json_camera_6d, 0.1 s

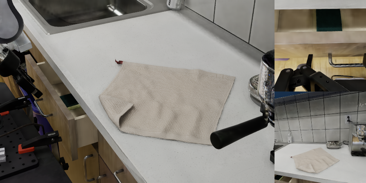R -320 -6 1423, 51 57 65, 45 46 -76, 88. Camera 858, 0 -85 -53
{"arm": {"position": [-0.320, -0.006, 1.423], "rotation": [0.728, -0.685, 0.021, 0.454, 0.459, -0.764], "gripper": 0.088}}

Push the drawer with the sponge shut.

{"arm": {"position": [-0.290, 0.004, 1.456], "rotation": [0.685, -0.727, -0.030, 0.463, 0.468, -0.753], "gripper": 0.088}}
